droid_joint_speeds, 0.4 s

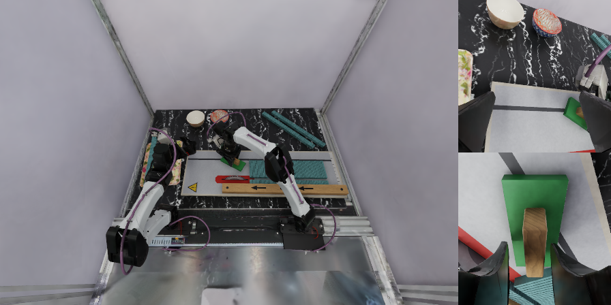R joints 45 134 122 -70 -3 -15, 315 21 79, 6 13 -99, 87 -49 -1, 46. L joints -8 47 31 2 1 -26, 315 250 221, 96 -13 -24, -2 -90 43, 100. Camera -219 7 979, 54 3 -84, 3 -100 -2

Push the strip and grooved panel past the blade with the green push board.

[0.01, 0.00, 0.00, 0.00, 0.00, 0.01, 0.54, 0.00, 0.00, 0.00, 0.00, 0.00, 0.00, 0.00]
